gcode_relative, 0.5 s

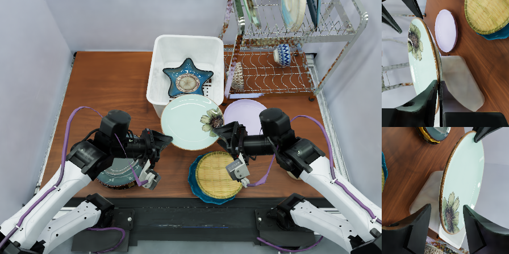R 198 -69 245, 14 89 -44, 30 38 87, 47. L 186 81 244, 15 -87 -47, -32 41 -86, 5. Camera -160 19 971, 48 -1 -88, 0 -100 1

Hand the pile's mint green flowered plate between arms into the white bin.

T1 G91 G1 X1.0 Y0.8 Z-1.1 A0.2 B0.0 C-0.1 S48.3
T2 G91 G1 X0.9 Y0.6 Z1.1 A-0.3 B-0.4 C0.2 S0.0
